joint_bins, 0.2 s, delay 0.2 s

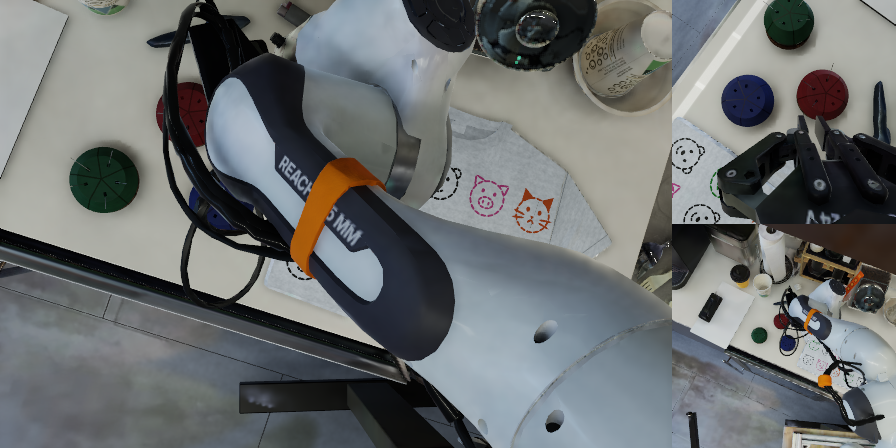R joints 14 30 8 -111 32 140 70, 559 300 256, -10 41 -91, 97 26 0, 17. Camera 439 300 1010, 1 -15 -99, 1 -99 15

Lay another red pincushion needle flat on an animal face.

129 130 128 130 129 129 131 49
